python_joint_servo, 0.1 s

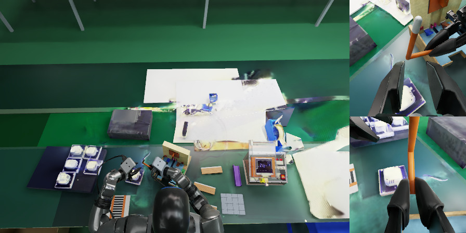R joints -45 0 28 -7 6 56 26, 299 128 145, 39 83 -40, 90 -44 -3, 7. L joints -9 66 17 -24 -40 44 -45, 286 184 193, 59 -59 -55, -75 -65 -11, 26. Camera -97 -6 1178, 57 0 -82, -1 -100 -1
right.servo_j([-0.790, 0.005, 0.488, -0.121, 0.101, 0.981, 0.450])
right.gripper.move(0.007)
left.servo_j([-0.161, 1.150, 0.291, -0.412, -0.698, 0.775, -0.783])
left.gripper.move(0.026)

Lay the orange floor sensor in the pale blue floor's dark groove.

right.gripper.move(0.000)
left.servo_j([-0.426, 1.293, 0.064, -0.269, -0.732, 0.943, -0.895])
left.gripper.move(0.027)
